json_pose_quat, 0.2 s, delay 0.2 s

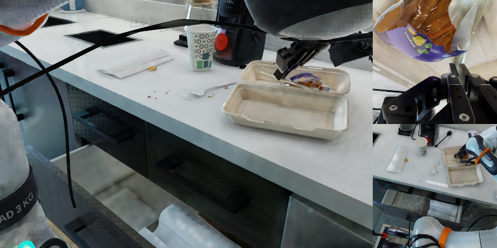R 644 -35 48, 11 55 -83, -98 21 1, 9. Camera -73 -385 309, 66 60 -46, 67 -74 0
{"arm": {"position": [0.644, -0.035, 0.048], "rotation": [0.225, -0.601, 0.743, 0.189], "gripper": 0.009}}

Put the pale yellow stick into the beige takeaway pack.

{"arm": {"position": [0.642, -0.035, 0.047], "rotation": [0.223, -0.601, 0.744, 0.189], "gripper": 0.000}}
